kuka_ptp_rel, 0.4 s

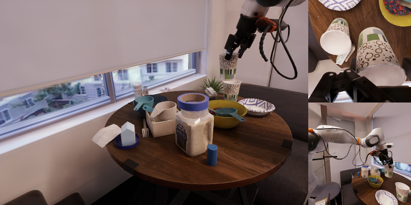R joints -8 2 -7 -97 2 120 -2, 641 -163 251, 35 -5 -94, 21 98 3, 73. Camera 303 626 393, 68 -63 -38, -70 -71 -7

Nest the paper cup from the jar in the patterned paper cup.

PTP_REL {A1 -1.42, A2 2.51, A3 -1.55, A4 1.29, A5 -0.34, A6 1.79, A7 0.57}
GRIP(72.4)
